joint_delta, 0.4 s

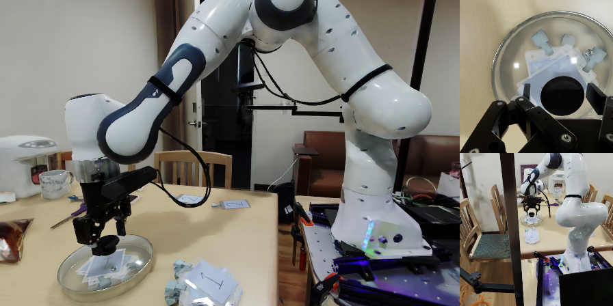R joints 2 38 13 -104 -13 139 31, 619 165 74, -3 -2 -100, 11 99 -2, 74. Camera 257 609 417, 16 -96 -23, -99 -16 1

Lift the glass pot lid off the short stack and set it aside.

R498498501494502521498499
